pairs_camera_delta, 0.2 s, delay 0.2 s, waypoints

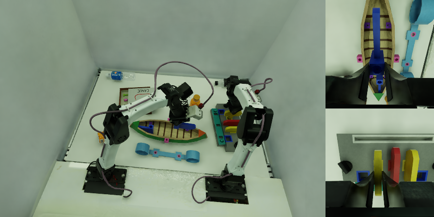R 420 19 1002, 54 47 70, 1 83 -56, 14. L 78 69 900, 38 57 73, -15 81 -56, 28. Camera 944, 2 -56 -83

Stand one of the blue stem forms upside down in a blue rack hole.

R: position x=-1 y=+3 z=+5 rotation rx=+0.0 ry=+0.6 rz=+0.3 grip=-14 | L: position x=+0 y=+0 z=+0 rotation rx=-0.2 ry=+0.3 rz=-0.1 grip=-28
